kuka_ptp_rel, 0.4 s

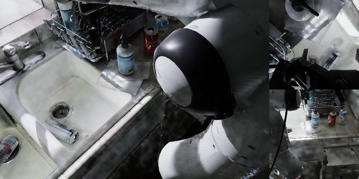R joints -21 -5 42 -111 3 102 -63, 478 200 192, -9 -2 -100, -99 13 9, 87. Camera -151 209 711, 62 -12 -78, -22 -97 -3

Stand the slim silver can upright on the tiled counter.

PTP_REL {A1 1.49, A2 2.30, A3 1.40, A4 -2.30, A5 2.92, A6 3.57, A7 7.92}
